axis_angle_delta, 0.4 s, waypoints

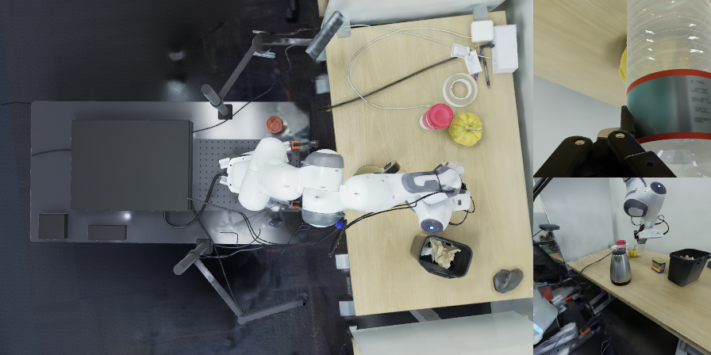R 689 19 200, 43 52 -73, -77 64 0, 57. Camera 54 -12 1997, -2 0 -100, 100 1 -2

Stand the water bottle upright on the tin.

position: -0.6 -11.1 3.1; rotation: -0.52 -0.50 -0.69 0.1; gripper: 1.6
